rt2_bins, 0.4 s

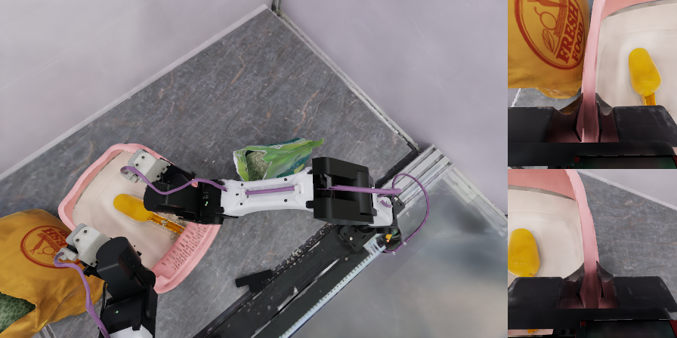R 436 57 114, 89 8 -45, 20 -95 22, 13. L 346 286 114, 75 41 -53, 35 -91 -20, 14. Camera 147 -2 801, 21 -16 -96, -62 -78 0

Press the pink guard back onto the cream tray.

0 128 128 126 128 129 127 255 128 128 124 128 130 128 255
